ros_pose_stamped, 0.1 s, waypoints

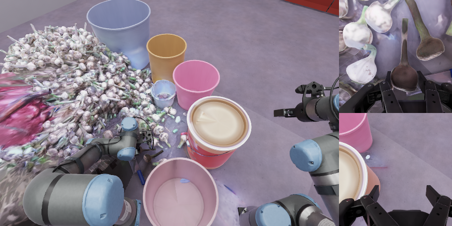R 375 -440 436, 50 0 -87, 2 -100 1, 87. L 358 253 47, 0 0 -100, -98 -21 0, 51. Camera -84 38 1083, 57 3 -82, 4 -100 -1
right_pose: {position: {x: 0.3747, y: -0.4396, z: 0.4361}, orientation: {x: 0.966, y: 0.009, z: 0.258, w: 0.002}}
right_gripper: {position: 0.0873}
left_pose: {position: {x: 0.3578, y: 0.2532, z: 0.0470}, orientation: {x: -0.777, y: 0.629, z: 0.000, w: 0.002}}
left_gripper: {position: 0.0510}

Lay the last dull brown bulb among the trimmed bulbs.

right_gripper: {position: 0.0874}
left_pose: {position: {x: 0.3568, y: 0.2529, z: 0.0237}, orientation: {x: -0.774, y: 0.633, z: 0.002, w: 0.001}}
left_gripper: {position: 0.0109}
